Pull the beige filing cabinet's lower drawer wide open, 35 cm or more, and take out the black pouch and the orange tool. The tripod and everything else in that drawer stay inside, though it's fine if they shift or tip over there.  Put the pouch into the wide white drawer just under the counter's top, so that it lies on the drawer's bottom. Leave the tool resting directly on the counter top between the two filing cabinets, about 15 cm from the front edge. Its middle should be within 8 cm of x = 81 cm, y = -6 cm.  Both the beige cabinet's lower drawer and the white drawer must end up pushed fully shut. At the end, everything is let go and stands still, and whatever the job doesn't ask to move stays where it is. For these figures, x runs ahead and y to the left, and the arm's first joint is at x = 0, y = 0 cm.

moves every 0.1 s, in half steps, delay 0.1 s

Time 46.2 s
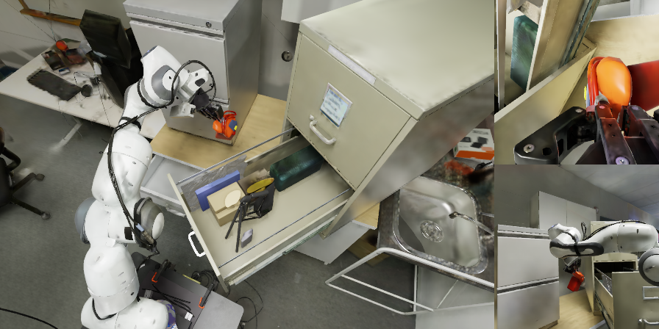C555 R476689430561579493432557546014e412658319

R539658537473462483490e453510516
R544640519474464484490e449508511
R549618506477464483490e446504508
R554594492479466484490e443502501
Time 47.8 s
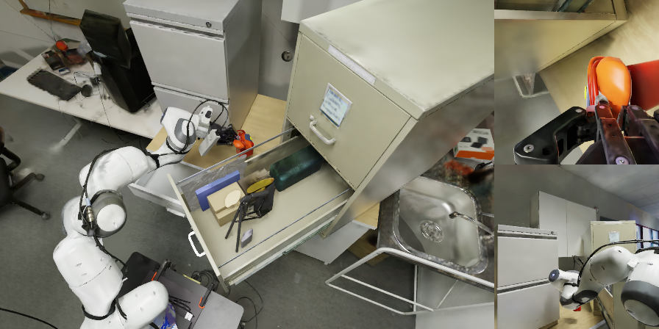C555 R490724438582556511444583497014e390664324

R524484476
R522486480
R515490485
R506496494
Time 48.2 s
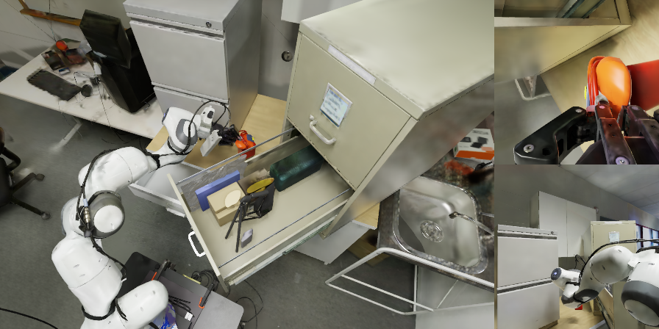C555 R494721436582556510444583498014e389663324

hold
R495502502
R497500501
R500500500
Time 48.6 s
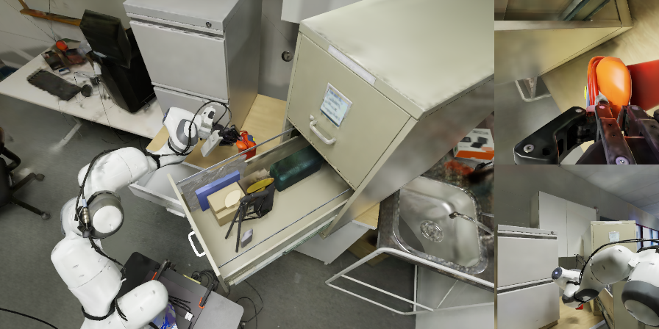C555 R493722435582556510443582498014e389663324

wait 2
R511518506
R520536513
R531560523
R539580532
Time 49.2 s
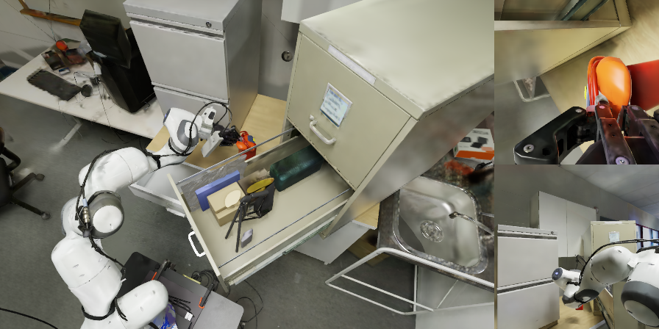C555 R495724436581557510443582498014e390665325

R542584536
R544584541
R542574545
R537564545
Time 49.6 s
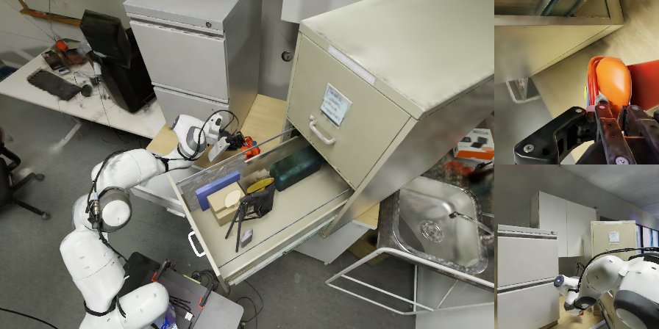C555 R500737438581558510442581496014e392670331

R528542537
R522538532
R517534527
R513528523504504500490
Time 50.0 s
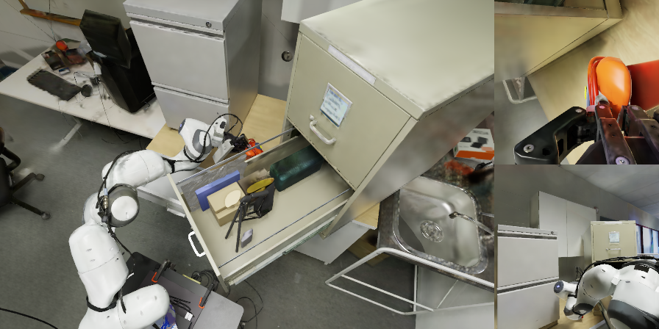C555 R503743441582557510443582495014e394676335

R510530519504504500490
R509530516504504500490
R508530515504504500490
R509524514504504500490
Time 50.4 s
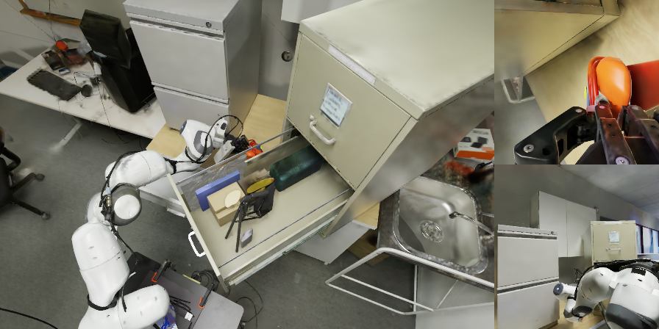C555 R503747442582557510443582495014e394678336

R509522514504504500490
R509524514504504500490
R508526511504504500490
R508526511
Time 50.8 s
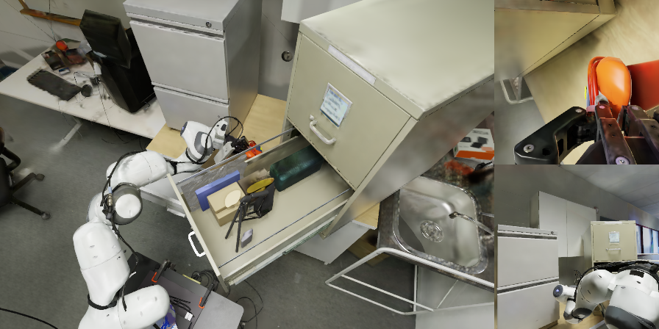C555 R504749442582557510443582496014e394679337

R508522511
R508520511
R507520508
R507520508
R507520508
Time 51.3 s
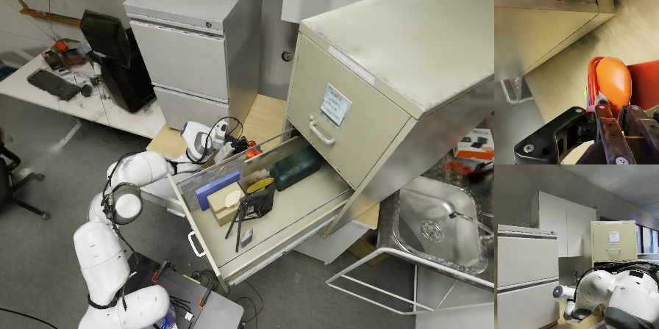C555 R504749442582557510444582496014e395680338

R507520508
R504520505
R503520499
R500518496
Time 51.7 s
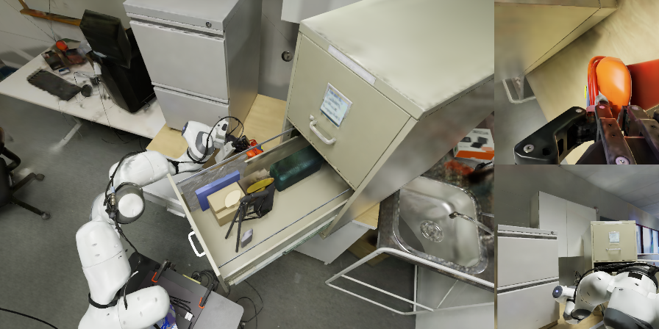C555 R505749444582556511444583498014e396681338

R498518492
R497518489
R497518489
R497518489499500502534
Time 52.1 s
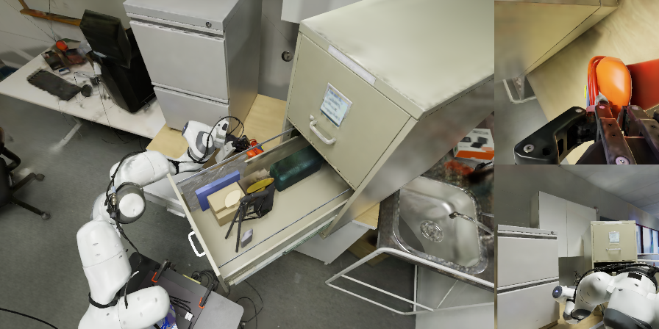C555 R505749445582556511444583499014e396681339

R497518489499500502534
R497518489499500502534
R498506492497500501523
R492508494499500502514
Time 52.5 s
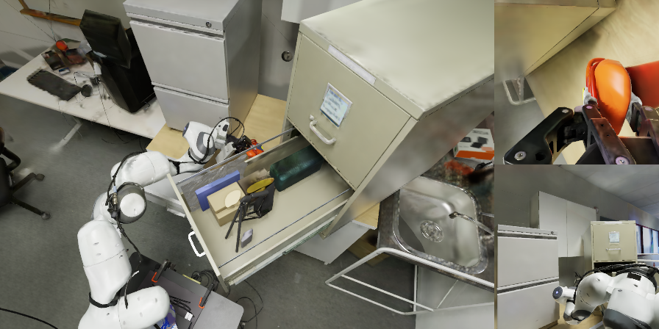C555 R506749444583556510444583499043e396682339

R486514493498500504505
R483518493
R483518493
R483518493
R483518493
R483518493
R483518493
R483518493
R468504492498498504522
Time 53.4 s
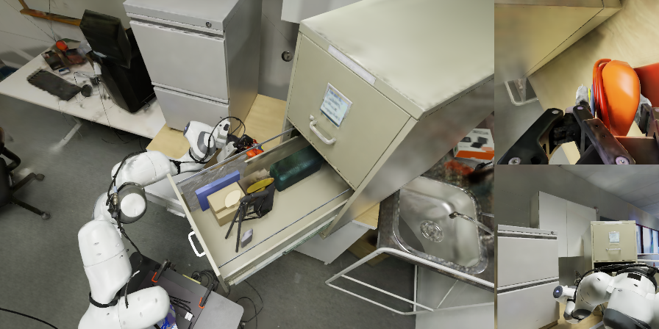C555 R507749444583555510444583499048e397681339

R454492489498498504522
R430472488498498504518
R407456483495500504508
R409446475
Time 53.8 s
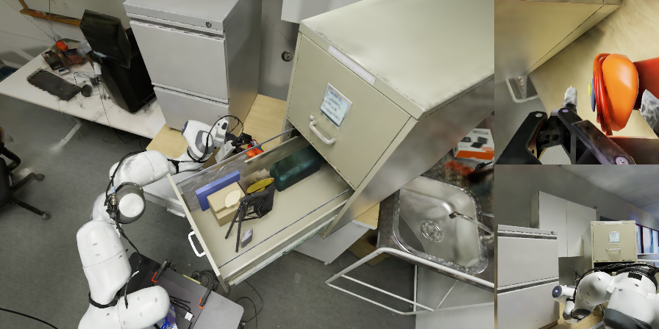C555 R502748446583555511444583499070e394680338

R421436469
R452444468
R478460465
R493472467
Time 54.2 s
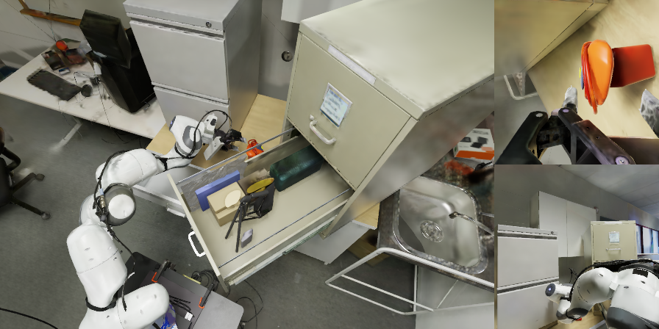C555 R492742446582556510443582499070e390677335

R498478470
R496480473
R493478478
R491478482
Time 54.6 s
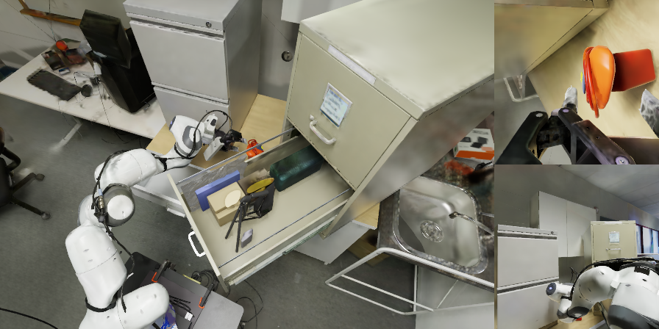C555 R493741444582556509444583499070e390675334

R491484486
R494492490
R497498494
hold
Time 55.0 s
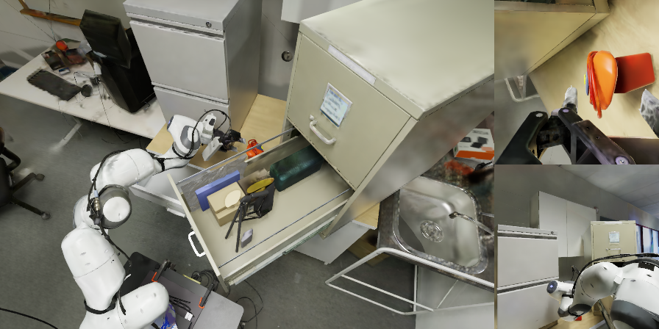C555 R492739442582557509443582498070e389673332

R503502504
R504500505
R503500506
R503500506
R503500506
R503500506
R503500506
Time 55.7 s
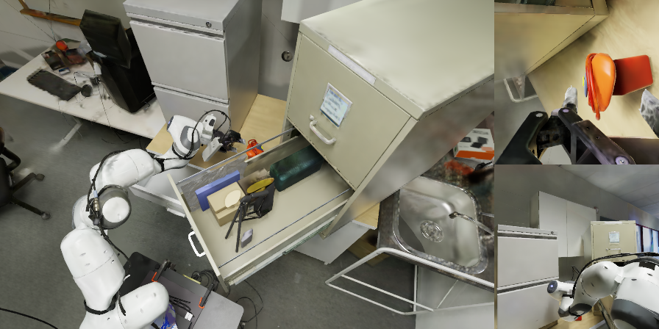C555 R491739441582557509443582498070e389672332

R503500506
R503500506
R503500506
R503500506
R503500504
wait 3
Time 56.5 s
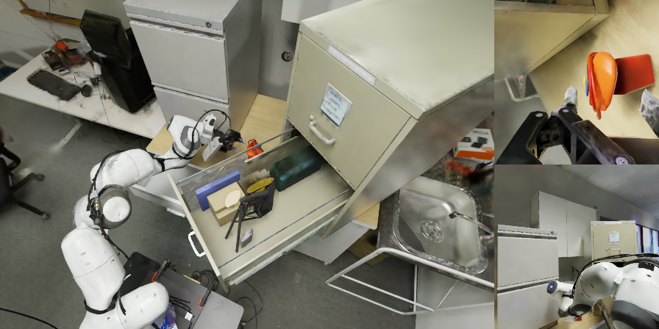C555 R492739442582557509443582498070e389673332

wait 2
R498492499e500494496
R496472498501498503500e502484488
R491442495e507466474
R487404486501496507500e512444456
R480368474498494512500e521418434
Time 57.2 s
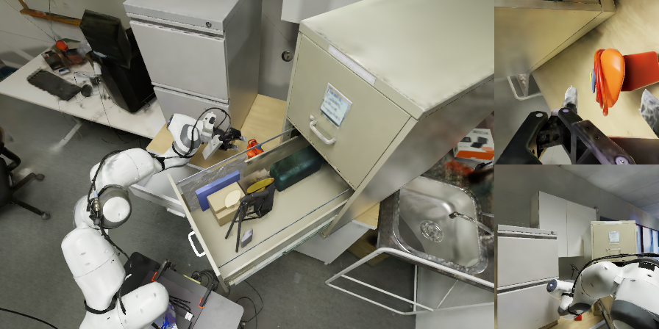C555 R492734443582556510444583498070e390670330

R475336457498492517500e530398409
R475314439496490520500e541384388
R480304417496488525500e554378368
R487304396494484528500e568380350
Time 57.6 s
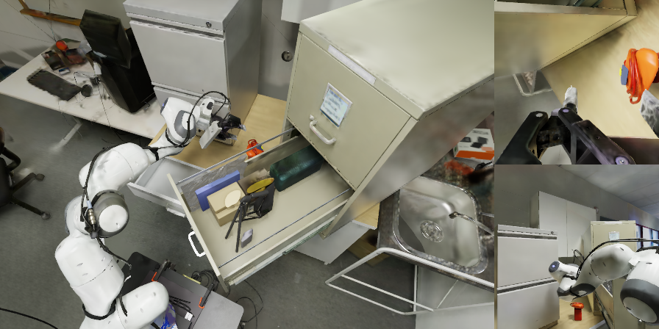C555 R492707438579560512440580496070e394660320

R496312376495480531500e581388335
R505328358495478536500e594402323
R514350342494474537500e606420314
R523374333495470540500e618440311
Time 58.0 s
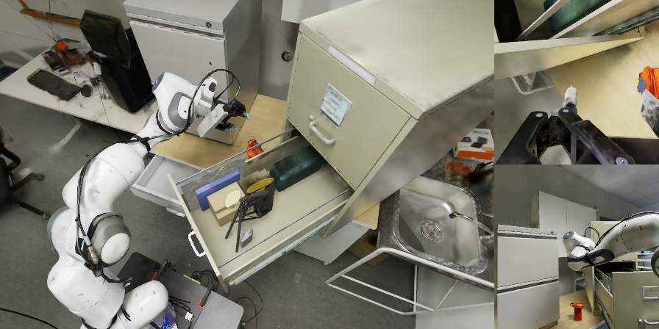C555 R496676419570570514430571489070e405646300

R530398328496466541500e626462309
R535424326498462542500e633486313
R538456330497460544500e639510318
R541492338497456544500e644532332
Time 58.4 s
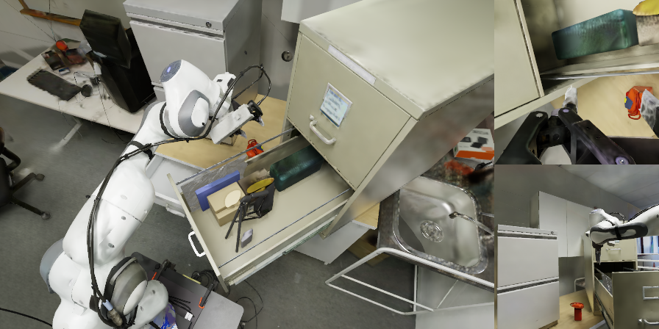C555 R506658391553582520420556478070e421642276

R541518354500456543500e642550347
R539540371502454539500e636566364
R532554393504456536500e628576382
R527564415505458532500e618582402
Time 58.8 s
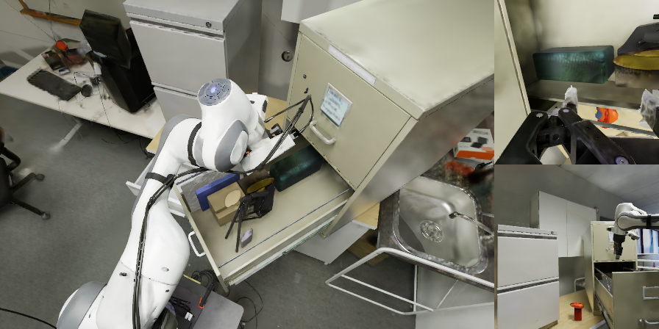C555 R516659365532591525416540463070e438647256

R518570437505460530500e605582422
R511570458505464525500e590576441
R503560477506470519500e573564457
R497546496505478512500e553548474
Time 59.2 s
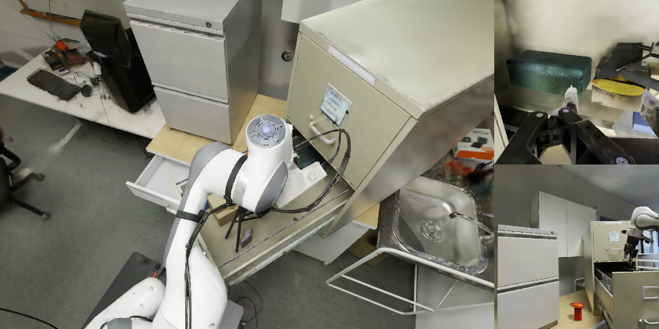C555 R521666352514594531417529451070e449656245

R490532510502486505500e534532486
R488522519500490500500
R486518522498492499500
R486514522499494497500
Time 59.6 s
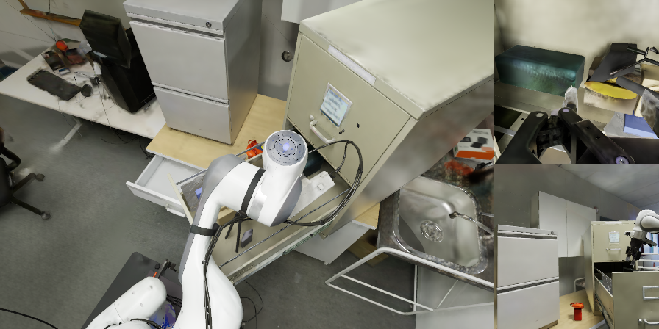C555 R522669351510594533418527449070e453659243

R488514519499494497500
R489514517
R490512515
R492508511
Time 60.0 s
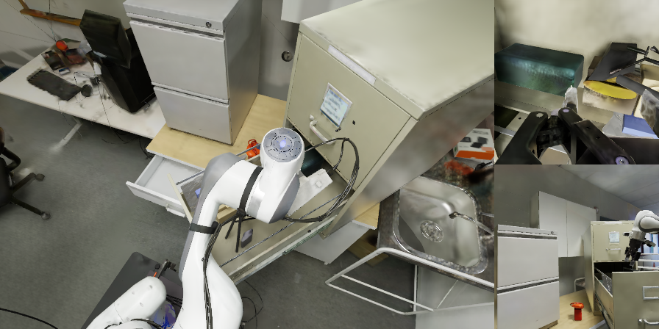C555 R521670353510594532420527447070e454660243

R496502507
hold
hold
hold
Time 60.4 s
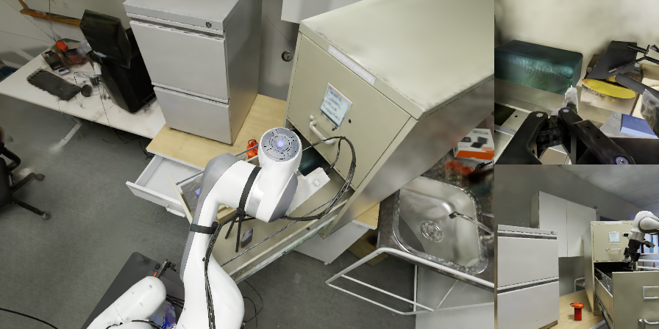C555 R520671353510594533420527446070e455661243

hold
hold
hold
hold
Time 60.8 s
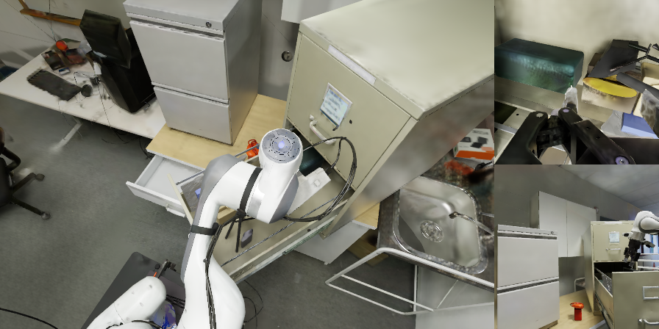C555 R520670354510594533421528446070e455661242

hold
hold
R499522502495502504513
R495544504491500509513
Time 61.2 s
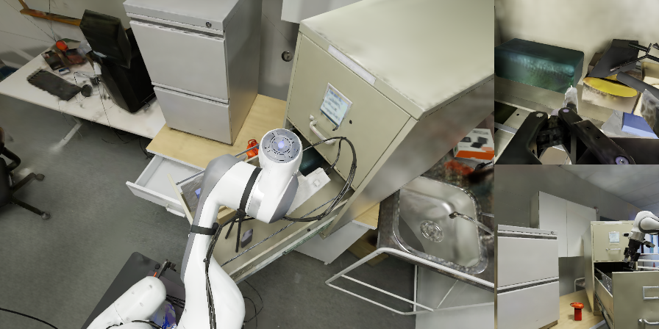C555 R520671354510594533420527446073e455661243

R494572508485500515510
R492592511483498518500
R487594511483498520500
R484594509483498523500
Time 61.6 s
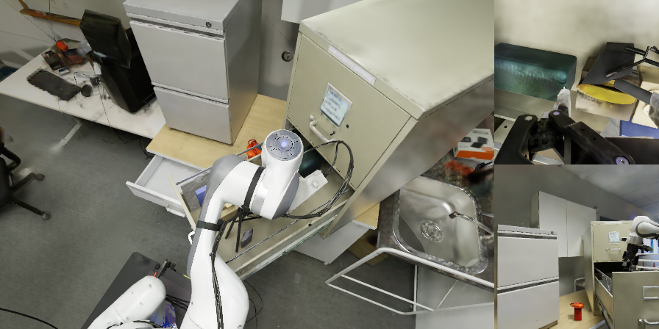C555 R520682356505596527419520445083e457662245

R480594508482498525500
R480592508483498527500
R480588508483500527500
R481578506485500524500
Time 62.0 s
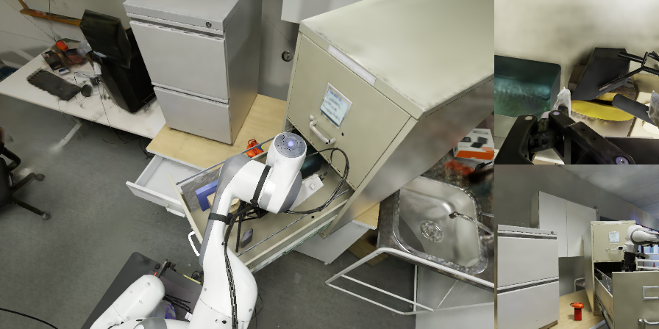C555 R518696358496598518418507443083e460664248

R482564504488500523500
R483550502490500519500
R484538501492500519500
R488528498493500517500
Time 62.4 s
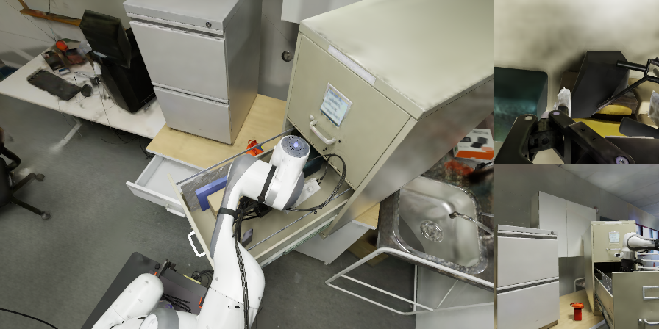C555 R517706359490599513418499443083e463666251

R488522498494500515500
R490516497495500513500
R490514497495500513500
R490514497495500513500
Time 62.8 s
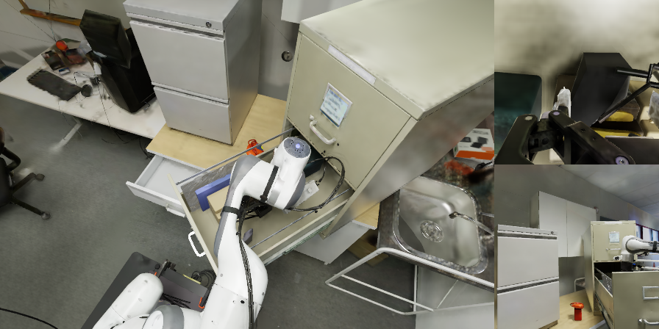C555 R516710359487599510418495443083e465667253

R490514497495500513500
R492510498496500512500
R492502498497502510500
R493498496499502511500
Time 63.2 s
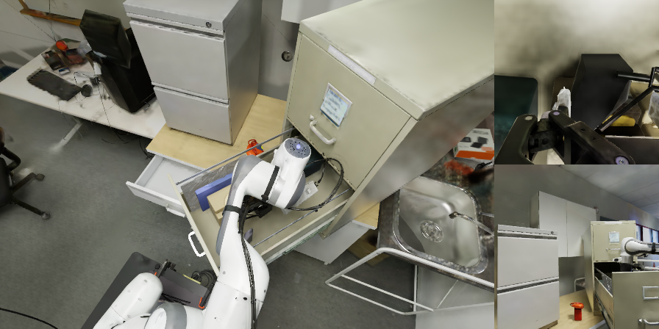C555 R516713360486599509419493442083e465667254

R496494495499502511500
R496494495499500511500
R496494495498500508500
R497494496499500506500
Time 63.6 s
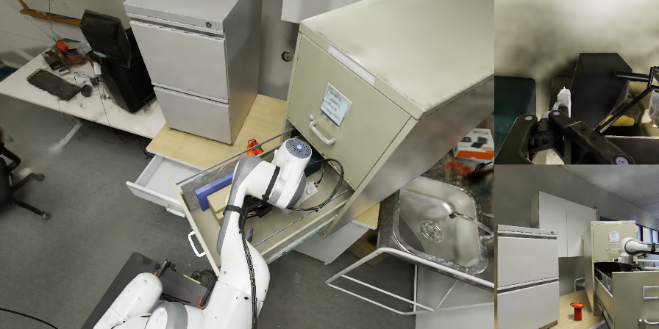C555 R515713360483598509418491443083e466668254

R499494497
R502496496
R504496497
hold
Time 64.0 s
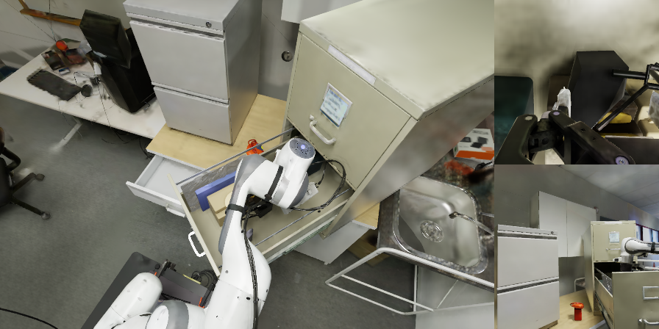C555 R515712359481598509418489443083e466668255

hold
hold
hold
hold
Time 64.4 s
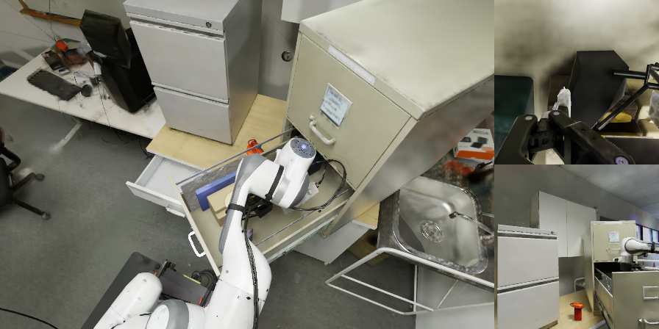C555 R515712359481598509419489443083e466668255

R493516496
R485530494
R480544494
R480554494
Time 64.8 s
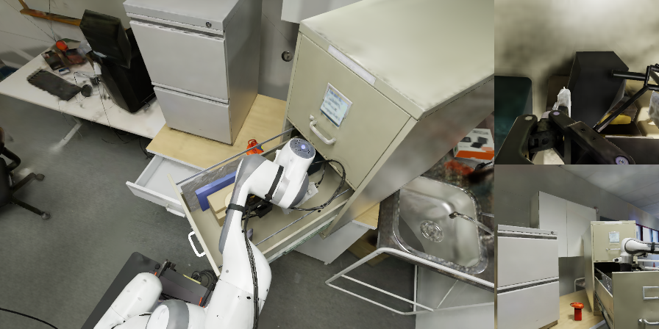C555 R514714359480598507419488442083e466668254

R485558499
R490558502
R494544503
R495542504504504497500
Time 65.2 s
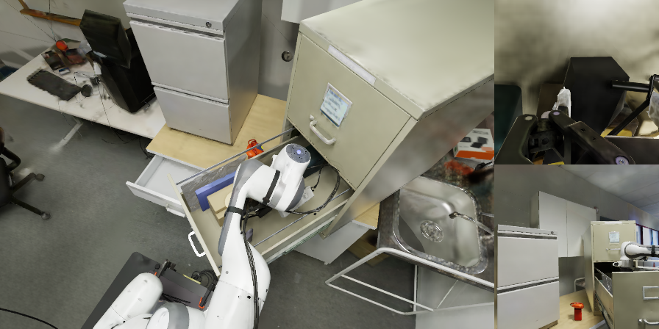C555 R512720358480598506420487442083e466668253

R496538507505504496500
R498538508506504497500
R498532508506504497500
R499530506505504496500
